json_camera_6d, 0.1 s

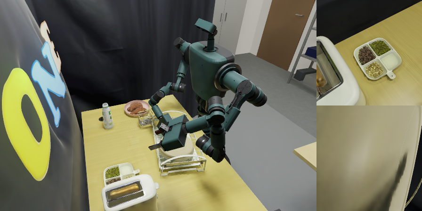R 95 204 1226, 49 80 -36, 24 -52 -82, 85. L -12 143 850, -79 36 49, 25 -54 80, 85. Camera 962, 0 -83 -56
{"right": {"position": [0.095, 0.204, 1.226], "rotation": [0.837, -0.315, 0.447, 0.243, -0.517, -0.821], "gripper": 0.085}, "left": {"position": [-0.012, 0.143, 0.850], "rotation": [-0.556, -0.758, -0.340, 0.253, -0.544, 0.800], "gripper": 0.085}}

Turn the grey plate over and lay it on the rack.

{"right": {"position": [0.095, 0.205, 1.227], "rotation": [0.837, -0.315, 0.446, 0.241, -0.519, -0.820], "gripper": 0.086}, "left": {"position": [-0.012, 0.143, 0.850], "rotation": [-0.556, -0.758, -0.340, 0.253, -0.544, 0.800], "gripper": 0.086}}
